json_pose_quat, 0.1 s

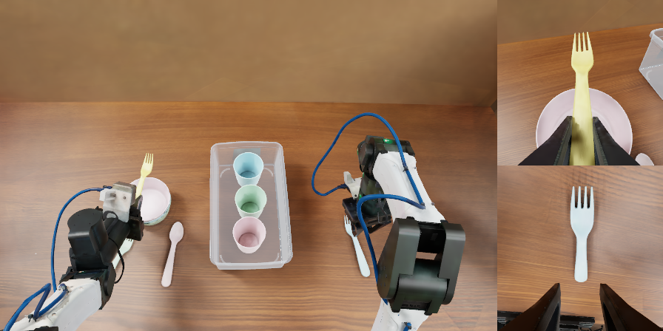R 325 -299 79, -30 -6 -95, 18 -98 0, 35. L 387 229 122, 88 -21 -42, -23 -97 0, 18. Camera 37 -8 933, 48 -2 -88, -1 -100 2
{"right": {"position": [0.325, -0.299, 0.079], "rotation": [0.015, 0.984, 0.090, -0.153], "gripper": 0.035}, "left": {"position": [0.387, 0.229, 0.122], "rotation": [0.062, 0.837, -0.095, 0.535], "gripper": 0.018}}

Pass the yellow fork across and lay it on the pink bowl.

{"right": {"position": [0.320, -0.300, 0.048], "rotation": [0.016, 0.984, 0.089, -0.153], "gripper": 0.036}, "left": {"position": [0.382, 0.223, 0.110], "rotation": [0.059, 0.873, -0.099, 0.474], "gripper": 0.000}}
